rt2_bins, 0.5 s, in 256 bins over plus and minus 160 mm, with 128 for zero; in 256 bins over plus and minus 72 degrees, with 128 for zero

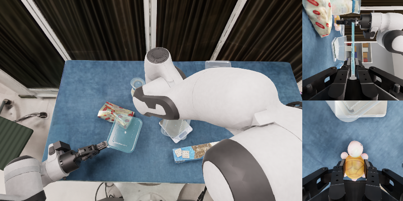R 548 -27 50, 1 0 -100, -63 78 -1, 34. L 311 178 110, 46 -89 2, -1 1 100, 7. Camera 189 -20 864, 39 2 -92, 3 -100 -1

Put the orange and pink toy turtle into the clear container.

0 120 123 158 128 128 194 254 128 128 128 128 128 128 255
